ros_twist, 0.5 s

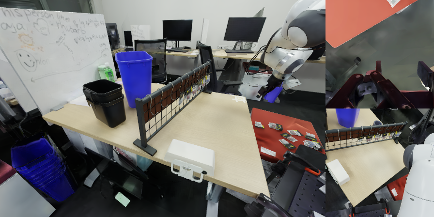R 461 -542 27, 29 -6 -95, 21 98 0, 58. Camera 229 513 460, 67 -51 -54, -61 -79 -1

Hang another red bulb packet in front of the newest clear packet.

twist: {linear: {x: -0.220, y: -0.084, z: -0.125}, angular: {x: 0.02, y: 0.56, z: 0.64}}
gripper: {position: 0.058}
